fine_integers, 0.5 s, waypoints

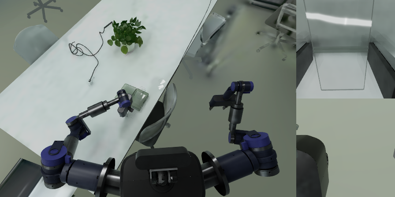R 421 -470 117, 2 -1 -100, -1 -100 1, 90. L 475 193 17, 0 -1 -100, -89 45 0, 51. Camera -91 33 1286, 47 0 -88, -5 -100 -2
42074,-47030,11721,31332,-142,323,8953,47485,19279,1662,16433,-26741,70,5118

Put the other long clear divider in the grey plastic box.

41979,-47227,11623,31319,-154,301,8952,47365,19283,5740,16444,-26739,49,4473
